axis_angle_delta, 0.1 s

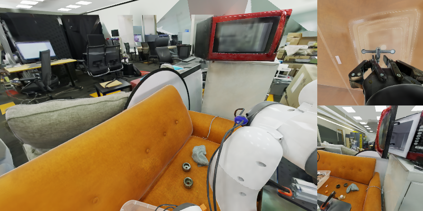R 396 482 78, 0 0 -100, -19 98 0, 37. Camera 318 593 884, 55 -67 -49, -79 -61 -4

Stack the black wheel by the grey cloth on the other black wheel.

position: 0.0 -0.1 2.0; rotation: -0.17 -0.78 -0.60 0.2; gripper: 3.7
